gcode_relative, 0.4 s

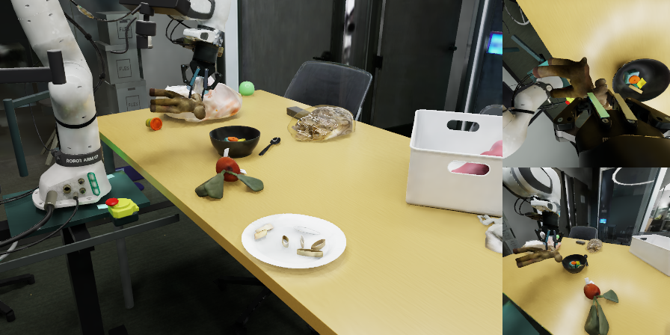R 369 -15 192, -33 -6 -94, 87 -42 -28, 32. Camera -214 -1319 540, 48 79 -39, 85 -52 -1

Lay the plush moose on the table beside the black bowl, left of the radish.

G91 G1 X-27.2 Y-79.2 Z-67.8 A0.3 B1.6 C-7.4 S0.5
